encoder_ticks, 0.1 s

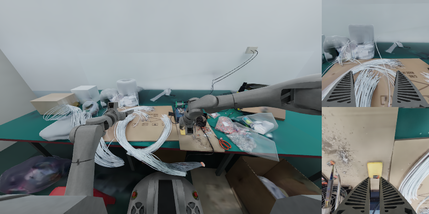R joints 26 -51 -118 -116 -42 6 60, 436 -155 48, 49 -3 -87, 5 100 0, 25. L joints 72 6 -13 -135 -4 64 -10, 499 318 180, 94 1 -35, 1 -100 0, 118. Base. Camera -118 23 573, 86 1 -50, 0 -100 -1
2345,1472,706,729,1566,2115,2729,25,2872,2118,1901,509,2003,2775,1932,118,0,0,2048

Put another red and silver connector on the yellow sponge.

2381,1416,701,659,1567,2142,2740,25,2872,2118,1901,509,2003,2775,1932,118,0,0,2048
